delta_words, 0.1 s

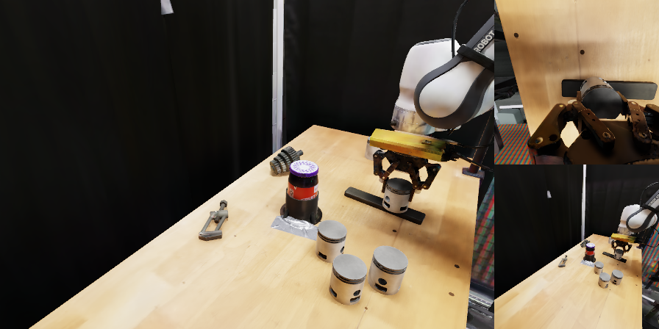R 359 419 599, 2 100 -2, -76 3 65, 58. Camera 475, -1 48 88, 100 3 0

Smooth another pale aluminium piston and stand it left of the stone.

R left 22 down 9 away 21 tipaway 1 tipleft 1 close 41
